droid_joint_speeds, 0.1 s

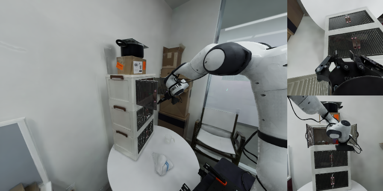R joints -10 21 -8 -107 67 146 -89, 726 -161 513, 66 28 -70, -35 93 5, 50. Camera 71 404 831, 84 -48 -26, -50 -87 -2

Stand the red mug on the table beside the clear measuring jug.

[0.24, -0.09, -0.06, 0.28, -0.56, 0.05, 0.83, 0.43]
